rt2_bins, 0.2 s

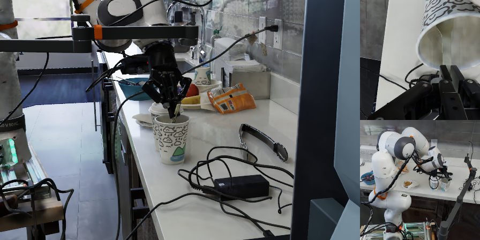R 353 -464 136, 1 -51 -86, 100 2 -1, 9. Camera -111 -1482 424, 41 87 -26, 90 -43 -1

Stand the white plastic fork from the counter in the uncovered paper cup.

0 128 128 126 128 128 127 254
